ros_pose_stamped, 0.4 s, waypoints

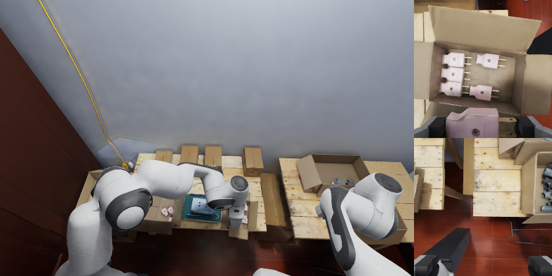R 259 -535 331, 0 2 -100, 3 -100 -2, 78. L 346 -163 125, 1 -3 -100, -100 2 -1, 58. Camera -41 -50 1140, 63 3 -77, 5 -100 0
right_pose: {position: {x: 0.2589, y: -0.5350, z: 0.3308}, orientation: {x: -1.000, y: -0.013, z: 0.002, w: 0.010}}
right_gripper: {position: 0.0780}
left_pose: {position: {x: 0.3458, y: -0.1626, z: 0.1252}, orientation: {x: 0.701, y: -0.713, z: 0.015, w: 0.006}}
left_gripper: {position: 0.0577}

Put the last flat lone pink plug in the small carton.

right_pose: {position: {x: 0.2589, y: -0.5349, z: 0.3308}, orientation: {x: -1.000, y: -0.013, z: 0.000, w: 0.009}}
left_pose: {position: {x: 0.3429, y: -0.1953, z: 0.1129}, orientation: {x: 0.657, y: -0.754, z: 0.001, w: 0.003}}
left_gripper: {position: 0.0526}
